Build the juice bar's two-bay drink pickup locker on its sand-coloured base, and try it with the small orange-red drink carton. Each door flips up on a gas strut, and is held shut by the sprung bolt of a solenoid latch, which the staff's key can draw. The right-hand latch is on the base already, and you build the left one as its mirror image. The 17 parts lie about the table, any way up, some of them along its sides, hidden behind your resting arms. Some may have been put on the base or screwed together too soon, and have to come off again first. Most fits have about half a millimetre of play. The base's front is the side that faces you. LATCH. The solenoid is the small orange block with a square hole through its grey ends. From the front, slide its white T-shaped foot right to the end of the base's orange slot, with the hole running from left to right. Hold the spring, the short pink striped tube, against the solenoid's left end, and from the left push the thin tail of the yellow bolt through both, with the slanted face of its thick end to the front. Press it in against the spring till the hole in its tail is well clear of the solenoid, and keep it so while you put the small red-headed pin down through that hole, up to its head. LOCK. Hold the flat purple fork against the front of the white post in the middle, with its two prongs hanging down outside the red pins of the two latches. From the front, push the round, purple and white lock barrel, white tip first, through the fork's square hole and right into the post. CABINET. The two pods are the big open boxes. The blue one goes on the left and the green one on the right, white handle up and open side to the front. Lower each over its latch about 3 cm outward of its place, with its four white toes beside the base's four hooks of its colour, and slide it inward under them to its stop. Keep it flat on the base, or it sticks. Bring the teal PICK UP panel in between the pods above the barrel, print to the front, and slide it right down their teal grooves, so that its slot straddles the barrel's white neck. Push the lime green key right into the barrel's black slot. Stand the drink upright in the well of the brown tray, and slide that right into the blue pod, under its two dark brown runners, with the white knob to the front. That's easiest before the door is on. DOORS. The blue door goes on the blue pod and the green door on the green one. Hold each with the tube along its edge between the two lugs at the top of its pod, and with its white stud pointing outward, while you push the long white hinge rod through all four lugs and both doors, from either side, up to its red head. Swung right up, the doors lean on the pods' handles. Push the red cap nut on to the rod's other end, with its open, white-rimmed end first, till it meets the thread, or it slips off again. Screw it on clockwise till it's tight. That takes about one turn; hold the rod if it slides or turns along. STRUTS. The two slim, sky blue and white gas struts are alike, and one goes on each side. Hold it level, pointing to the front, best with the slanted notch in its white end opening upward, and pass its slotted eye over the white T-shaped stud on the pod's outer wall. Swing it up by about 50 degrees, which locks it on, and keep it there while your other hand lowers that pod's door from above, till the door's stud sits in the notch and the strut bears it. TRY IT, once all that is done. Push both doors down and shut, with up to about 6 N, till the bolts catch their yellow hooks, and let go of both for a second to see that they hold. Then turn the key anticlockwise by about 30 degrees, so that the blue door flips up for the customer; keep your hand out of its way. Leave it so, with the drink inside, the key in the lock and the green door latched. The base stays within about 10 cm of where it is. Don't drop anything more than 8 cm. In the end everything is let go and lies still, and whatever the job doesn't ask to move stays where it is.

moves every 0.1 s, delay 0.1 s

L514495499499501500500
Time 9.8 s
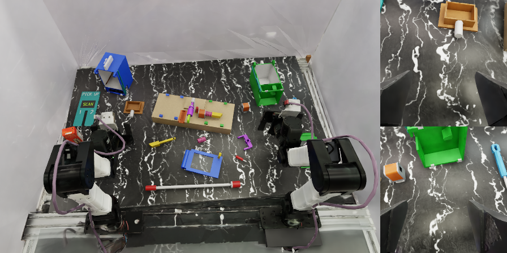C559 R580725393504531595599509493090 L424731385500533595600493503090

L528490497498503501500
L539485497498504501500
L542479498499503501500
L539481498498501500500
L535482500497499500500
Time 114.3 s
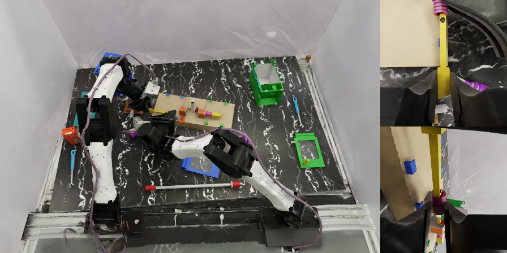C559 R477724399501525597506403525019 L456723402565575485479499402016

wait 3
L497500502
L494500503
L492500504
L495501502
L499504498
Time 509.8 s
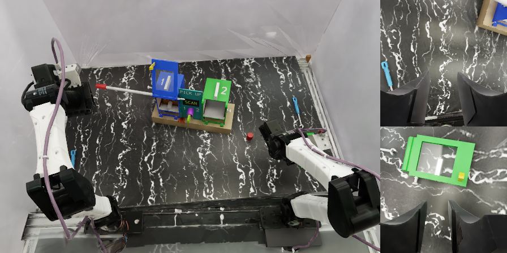C559 R597722352575560528521519404032 L413683376512578561597479508037

R516510483489515502500 L492512502489475481500
R509505487491509501500 L492513502489474481500
R503500490494504501500 L492513504489474481500
R502498491494503500500 L491512508489474481500
R503498491494503500500 L491511512489474481500
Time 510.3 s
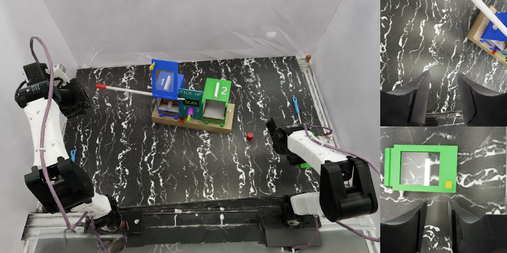C559 R601726350576564514507513401032 L410683380512579561583459537037

R503498491494503499500 L492512514490474481500
R503499492495502499500 L494512518490475481500
R502501492495501499500 L495511521490475481500
R501500494497501499500 L494510529490474481500
R501500496 L495510533491474481500
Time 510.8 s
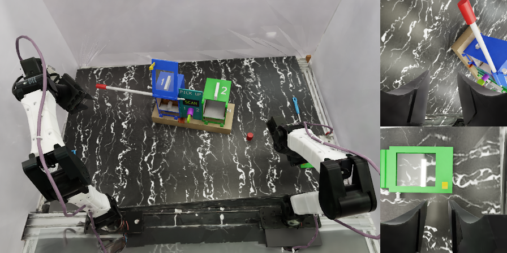C559 R602726348576564510505510401032 L408683387513579560563447556037

L496511534491475482500
L498512532491477484500
L499511529491480487500
L499512519492485491500
L498513514492487493500
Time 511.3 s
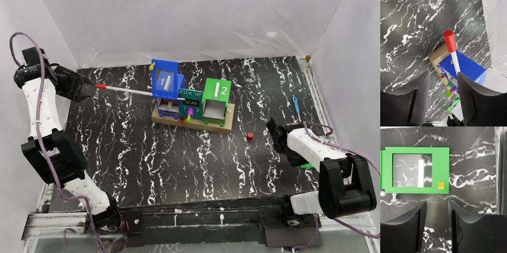C559 R602726347577564509504508400032 L407683400514579560537439570037

L497515510492488495500
L496515512492489495500
L496516511492490496500
L495517510492491497500
L496517508492491497500
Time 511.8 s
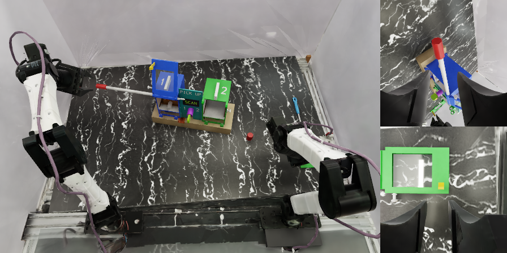C559 R602726347577564509504508400032 L407682405514578561526438574037

L496517508492491497500
L496517507492492498500
L495518505492493499500
L495519502492494500500
L495519499492495501500
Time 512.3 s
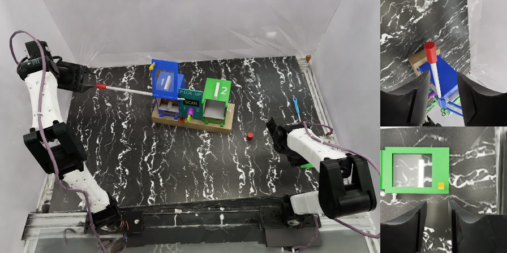C559 R602726347577564509504508400032 L407681408515578561519437575037

L495519498492496501500
L495519498492496501500
L495519498492496501500
L496517498493497501500
L498512497494498501500
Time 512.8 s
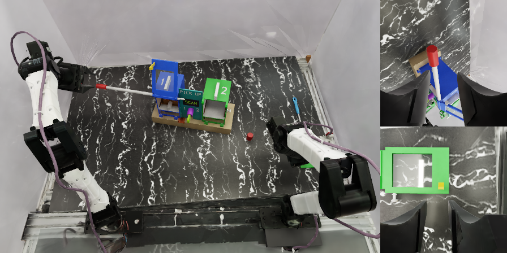C559 R602726347577564509504508400032 L407684408513579559517439577037

L499506497496499501500
L500501497
hold
hold
hold
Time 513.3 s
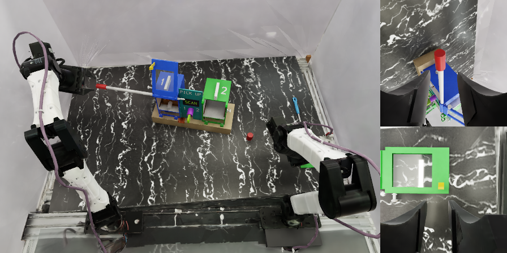C559 R602726347577564509504508400032 L406686408511582556517443581037

hold
hold
R506507500 L502507505
R510513500 L503513508
R513518500499500501500 L503518511499501500500
R512517498 L502521510
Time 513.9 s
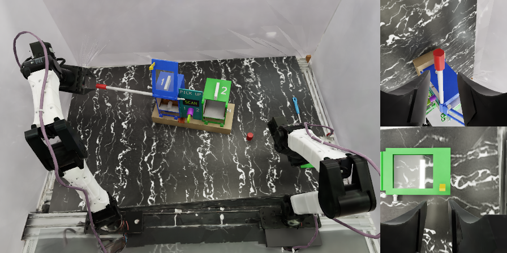C559 R603727347577564509503510401032 L407686408512582556517443580037

R509514500 L501523509
R506513501 L500520507
R506514500 L500517506
R506514499 L500517506
R505512498 L499516505
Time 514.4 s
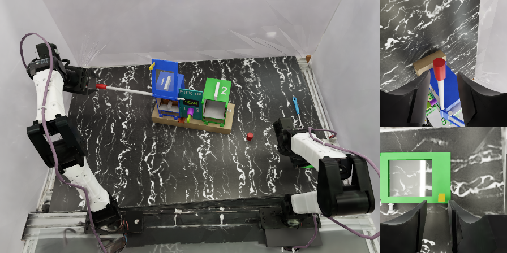C559 R607731348576564509503511401032 L408691411512583555518444581037

R505512497 L499517505
R505513497 L500518505
R504513496497500501500 L500517504
R502511496497500501500 L500515503
R501509496497499501500 L500512502
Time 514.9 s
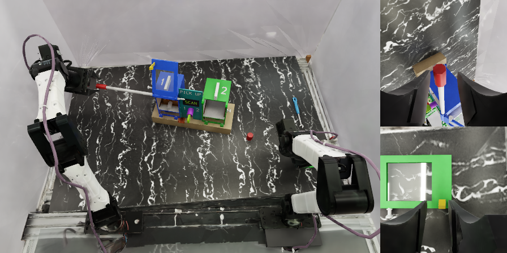C559 R608733349577564510503511401032 L408694412512582555518443580037

R501508495497499501500 L499511501
R501508494496499501500 L499511501
R501507494496500501500 L500511500
R500506496497500501500 L500510500
R499505497498500501469 L500506500499499500470
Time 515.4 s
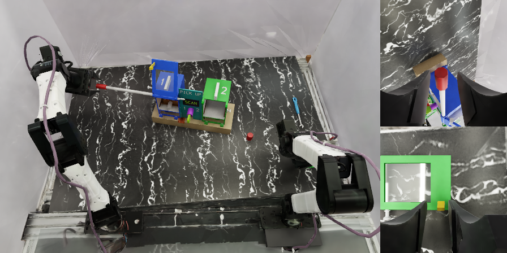C559 R609734348577564509504510401032 L408695412512583555518444581037

R499504498499500501469 L500502501500500500470
R499502499500500501480 L500499501500500501479
R499501500500500501493 L500499501500500500490
R499501500500500501492 L500499501500500500490
R499501500500500501492 L500499501500500500490
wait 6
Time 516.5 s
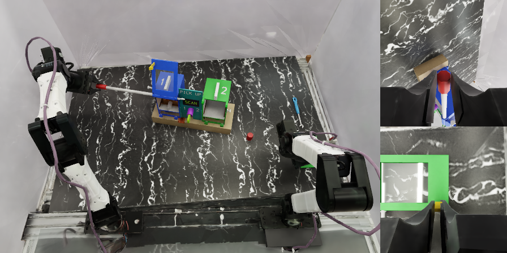C559 R609734348577564508504508400009 L408697413512583554517444581018

hold
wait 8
R499489499
R499476499
R499464499
R500453501
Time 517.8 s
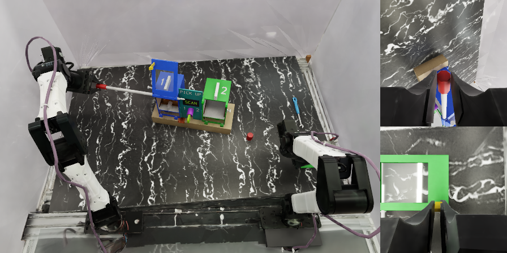C559 R608733346574567508503508400009 L408697413512583554517445581018

R503459503501500496492
R505471500499500495492
R505483497498500495492
R505486499499500495492
R505485502501500495492
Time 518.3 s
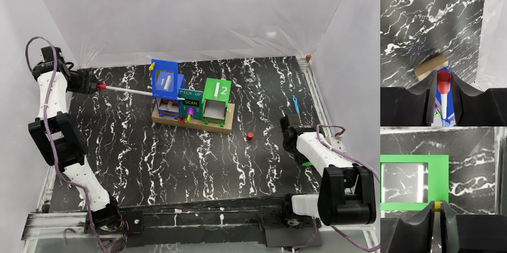C559 R607726346573568508503507400009 L408697413512583554517445581018

R505485504502500495492
R506486505502500495492
R505488505502500495492
R505491503502500495492
R504495500501500496492
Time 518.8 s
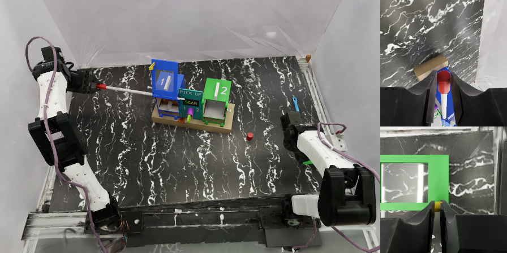C559 R608723347575566508503508400009 L408697413512583554517445581018

R502497500
hold
hold
hold
hold
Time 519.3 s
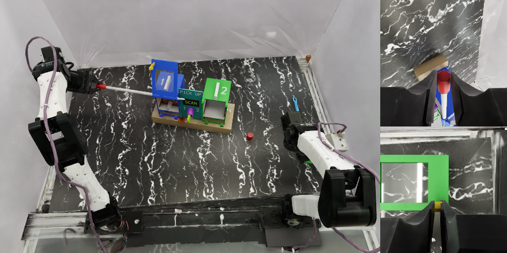C559 R609722347576564508503509400009 L408697413512583554517445581018

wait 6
R494495501498492499492 L502499499
R488488501497485497492 L503499498
R483482501496479494492 L505499498
R484477499495476492492 L506499497
R486477496493476490492 L509499496
R488478495491476489492 L511499496
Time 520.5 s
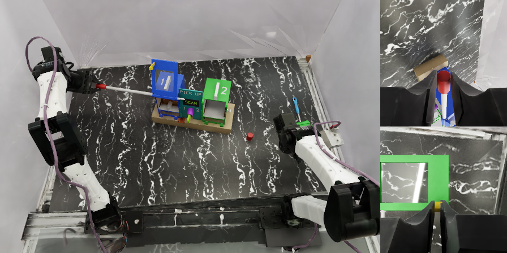C559 R602717349575561524523510403009 L408697413512583554517445581018

R488478495491476488492 L513499495
R487477496491476487492 L516499494
R487475497493476486492 L518499494
R486473499494476486492 L520499494
R486471500495477485492 L521500494
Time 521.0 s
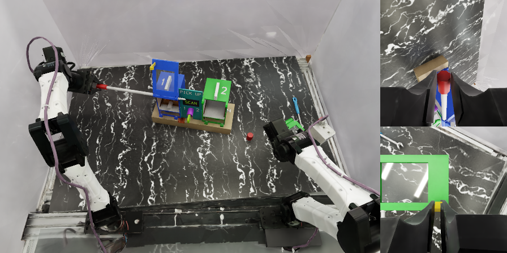C559 R595710348571555544552499415009 L408696412509583554517445582018

R486469501496478485492 L524501494
R486469501496478484492 L526501493499502497490
R486469501496478483492 L528501493499503496490
R486468501497479483492 L531501492499503495490
R485467501498479482492 L533501492499504495490
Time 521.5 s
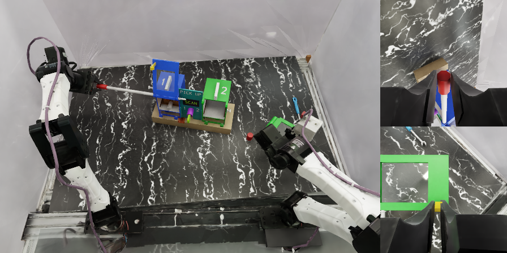C559 R587700349563546563575488435009 L408696412505583555517445581018

R485466501499480482492 L536501491499504494490
R485466501500480481492 L538502491498505493490
R485465501500481481492 L537502491498504493490
R485465501501481481492 L537503490498505492490
R483463501502482480492 L534502491498505492490
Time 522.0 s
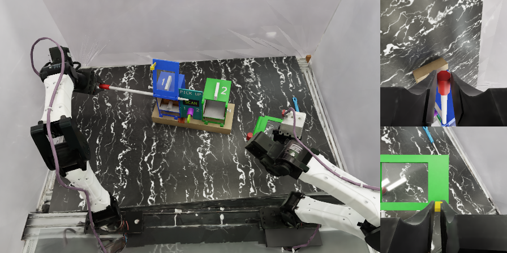C559 R578689349548535580587471460009 L411696412503583556517444581018

R482463502502482480492 L533503492498505492490
R481462502503483479492 L529502492498505492490
R481461503504483479492 L529502492498505492490
R479462503504483478492 L529502492498505492490
R477462505505484478492 L529502492498505492490
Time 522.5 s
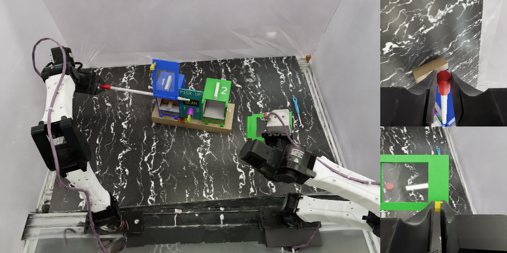C559 R569678349532524592586453482009 L412696411503583556517444581018

R474462507505484480492 L528502492498505492490
R472461508506484481492 L527502493498505492490
R472461509506483483492 L527502493498505492490
R470463510506482482492 L527502493498505492490
R469469512505482481492 L527502493498505492490
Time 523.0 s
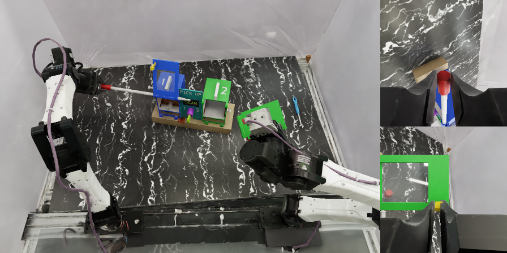C559 R560666351516513598576435496009 L412696411503583556517444581018

R465472514504481480492 L527502493498505492490
R461474517503478481492 L527502493498505492490
R458478519503476481492 L527502493498505492490
R458484523502475481492 L527502493498505492490
R458488525502475482492 L527502493498505492490
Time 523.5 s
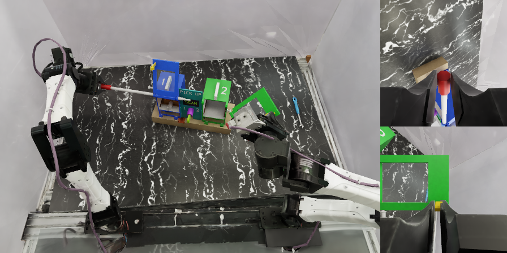C559 R552657354500508600561421506009 L412696411503583556517444581018

R460493527501475484492 L527502493498505492490
R461495527501474486492 L527502493498505492490
R463496526501475489492 L527502493498505492490
R464495525502475491492 L527502493498505492490
R466493522502476494492 L527502493498505492490
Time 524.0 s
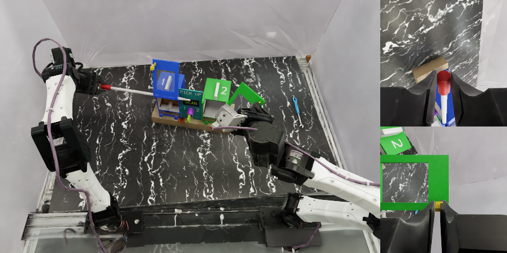C559 R543660364483515597538410520009 L412696411503583556517444581018

R467491521503477495492 L527502493498505492490
R469490519503479496492 L527502493498505492490
R470487518504480497492 L527502493498505492490
R472483517505481499492 L527502493498505492490
R474480517506482500492 L527502493498505492490
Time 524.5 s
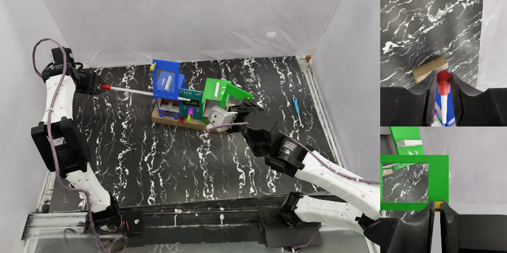C559 R536666371468525591520407532009 L412696411503583556517444581018

R475478516506483501492 L527502493498505492490
R475477516507484501492 L527502493498505492490
R477476516507486502492 L527502493498505492490
R480475516507488503492 L527502493498505492490
R483473515508489505492 L527502493498505492490
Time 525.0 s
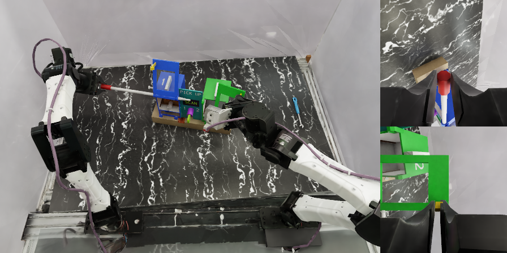C559 R532668375461529587511407536009 L412696411503583556517444581018

R485472512508491506492 L527502493498505492490
R486472511509492506492 L527502493498505492490
R487471512509493507492 L527502493498505492490
R488471514509493507492 L527502493498505493490
R489470515509494507492 L527502493498505492490
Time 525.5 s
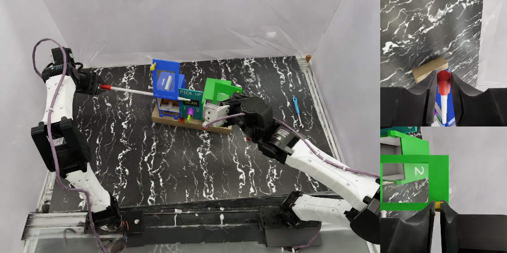C559 R531669378458531585508408538009 L412696411503583556517444581018

R489469512509494507492 L527502493498505492490
R489469508510494507492 L527502494498505492490
R489470506509494507492 L527502493498505492490
R490470505509494507492 L527502493498505493490
R490471505509494507492 L527502494498505492490
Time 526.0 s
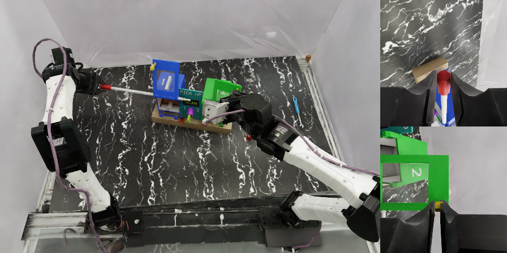C559 R530668380458531585509408537009 L412696411503583556517444581018

R491471505509494507492 L527502494498505492490
R492473505509495506492 L526502494498505492490
R493478504507496505492 L526502493498505492490
R495485502505498504492 L526502494498505492490
R497491501503499503492 L525502494498505493490
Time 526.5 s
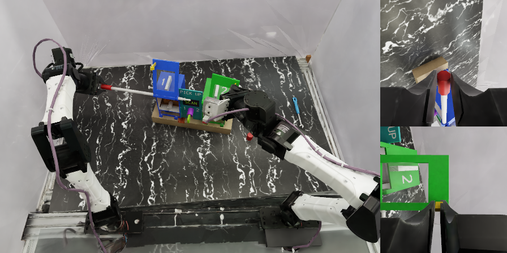C559 R528663382453524585511406532009 L413696411503583556517444581018

R500497500 L525502494498505493490
L525502494498505493490
R501503500 L525502494498505493490
R502503499 L525502494498505493490
R501503499 L525502494498505493490
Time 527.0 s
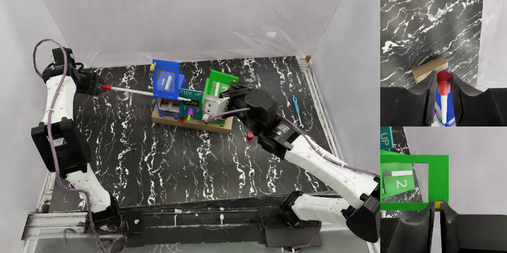C559 R527661382452520585513406530009 L413696411503583556517444581018

R501503499 L524502494498505493490
R501504499 L524502494498505493490
R501504499 L524502494498505493490
R501503499 L524502494498505493490
R501503499 L524502494498505493490
R501503499 L524502494498505493490
R501503499 L524502494498505493490
R501503499 L524502494498505493490
R501503499 L524502494498505493490
R500500500500500500492 L500500500500500500490
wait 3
R498500500
R496500500
R494500501
R494500502
R492500502
R490500503
R490499502
R492498503
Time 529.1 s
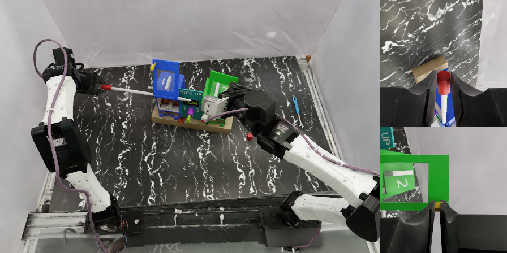C559 R527662382452522585512406531009 L413696411503583556517444581018

R494495502
R495494502
R495494502
R494494502
R495494502
R496494501
R498495501
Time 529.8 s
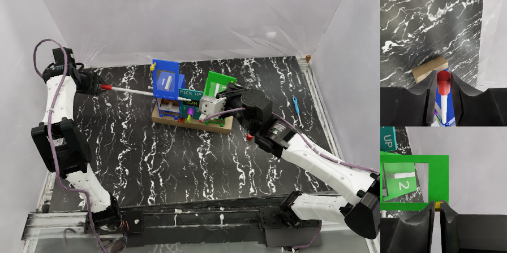C559 R526662383453522585512406531009 L413696411503583556517444581018

R499495501
R499497501
R499498500
hold
hold
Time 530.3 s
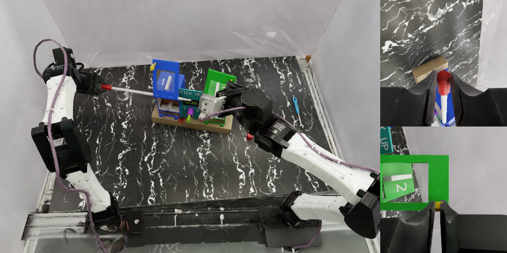C559 R525660383452520586513405530009 L413696411503583556517444581018

hold
hold
R504501500
R507501500
R504501499
R501501499
R499501498
R500501499
hold
hold
hold
hold
R504501500
R507501499
R504501499
R501501498
R499501498
R499501499
hold
hold
hold
hold
R503501500
R506501499
R506501499
R504501499
R500501498
R499501498
R499501499
hold
hold
hold
hold
R503501500
R506501500
R504501499
R502501499
R499501498
R500501500
hold
hold
hold
hold
R503501500
R506501499
R506501499
R503501499
R500501498
R499502499
R498502499
R500502500
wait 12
R502504500498500499492
R504506500
R504506500498501498492
R501505499
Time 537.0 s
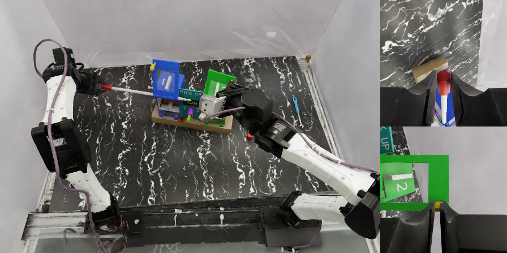C559 R525661382452521585513406530009 L413696411503583556517444581018

R499504499499500499492
R497503499
R497503500
R498503501
R498503501
hold
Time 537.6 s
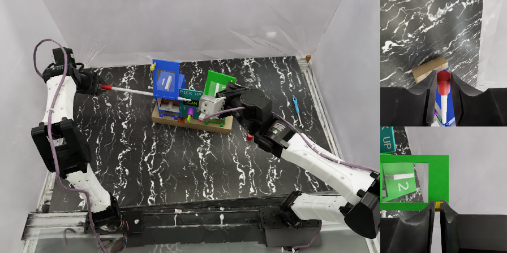C559 R525661383453522585512406531009 L413696411503583556517444581018

hold
hold
hold
hold
hold
hold
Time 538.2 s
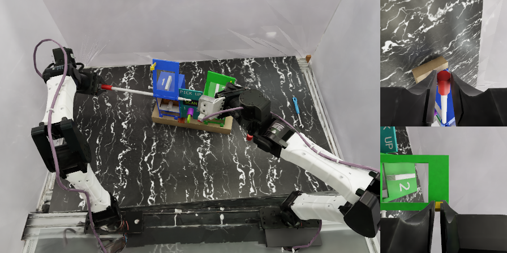C559 R525662383453522585512406531009 L413696411503583556517444581018

hold
R500498500
R499497500
R499497500
R500497500
R500497500
R500496500
R500496500
R500497500
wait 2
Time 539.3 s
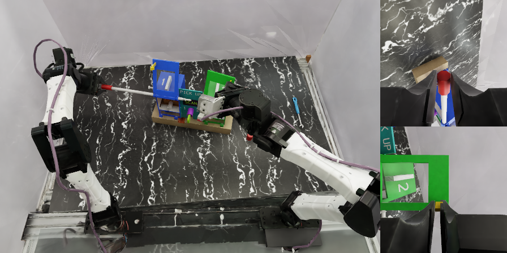C559 R525661383453522585512406531009 L413696411503583556517444581018

hold
R498501500
R496501501
R494500501
R493500502
R495499501
R498498501
R499498502500498501492
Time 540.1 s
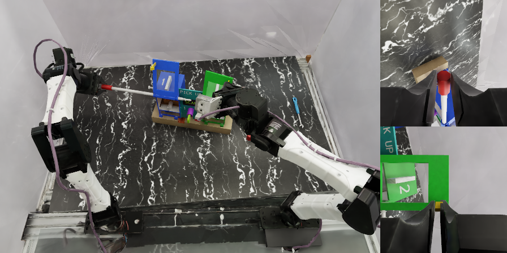C559 R523662383453523585512406532009 L413696411503583556517444581018

R500498504500496501492
R500499505500494501492
R498498505501492501492
R497498504501491501492
R496498504501491501492
R496498503502490500492
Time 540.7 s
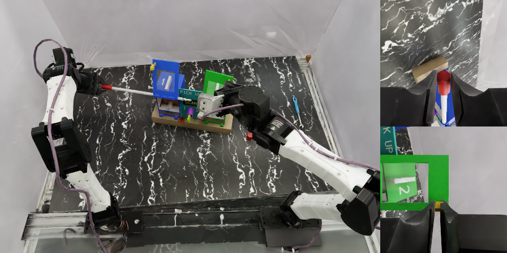C559 R524662385450524583511406533009 L413696411503583556517444581018

R495497503502489500492
R496497504502489500492
R497497504503489500492
R498497504503489500492
R498497504503489500492
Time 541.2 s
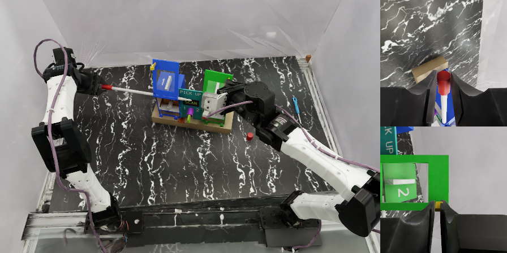C559 R524662386443524579509407535009 L413696411503583556517444581018

R498497503503491500492
R498496502503493500492
R497496501504495499492
R498496501504496499492
R498496501503497500492
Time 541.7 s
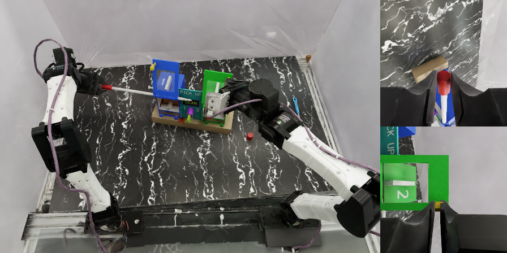C559 R524662387439524576507407536009 L413696411503583556517444581018

R498497501503497500492
R499497501503498500492
R499497501503498500492
R499498501
R499498501
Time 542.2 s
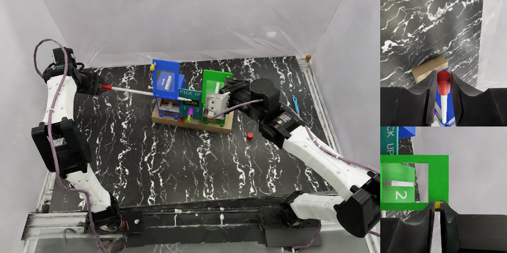C559 R524662387438523575506406534009 L413696411503583556517444581018

hold
L498500500
R500502500 L493500500
R500502499 L493500500
R500502499 L493500500
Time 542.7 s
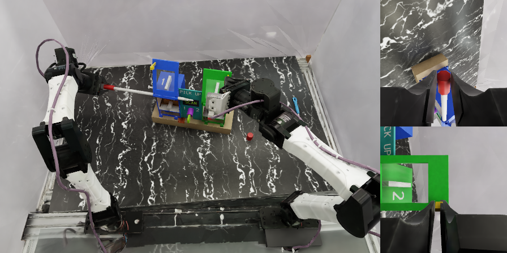C559 R524661387437522575506406532009 L415696411505583556517444581018

L493500500
R500502499 L494500500
L494499501
R501501501 L494499501
R502501502499500501492 L494499501
R503501504 L495499501
R503501505 L496499501
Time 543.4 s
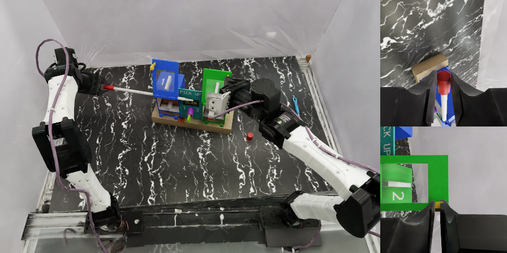C559 R524661387437521575506406532009 L415696411505583556517444581018

R503501505 L497499501
R502502504 L497499501
R501503503 L497499501
R501503503 L497499501
R501503503 L497499501
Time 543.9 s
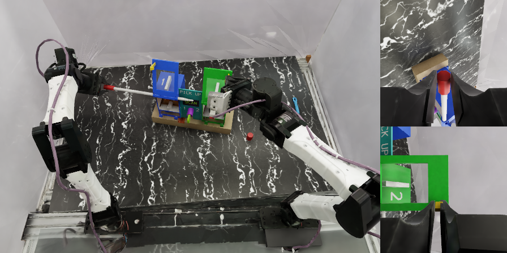C559 R524661388436520574507405532009 L415696411505583556517444581018

R501503503 L497499501
R501502502 L497499501
L497499501
L498499501
L498499501
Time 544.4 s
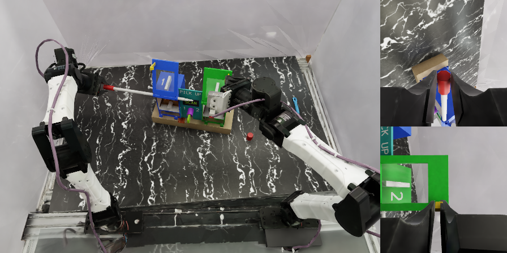C559 R524662389437521575507406532009 L415696411505583556517444581018

L499499501
L499499501
hold
L499499501
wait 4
L503499500500501500507
L506500499500501499500
L509500498499502498500
L510500496499502498500
